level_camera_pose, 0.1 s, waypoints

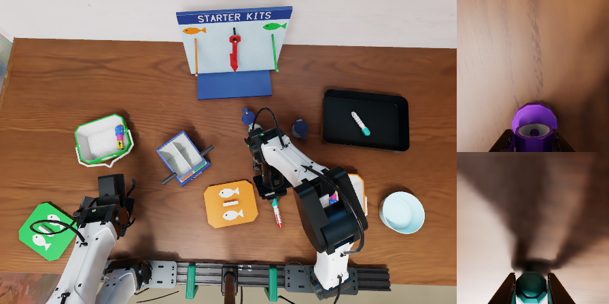R 134 855 69, 13 86 -50, 97 -1 25, 16. L -329 841 25, -33 94 6, 22 1 98, 21. Camera 874, 0 97 25, 100 0 0
R533714267513586450597499525016 L418710256467594506522501598021

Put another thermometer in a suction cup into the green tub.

R531706272513586451597499525000 L421703256466594506521501598000
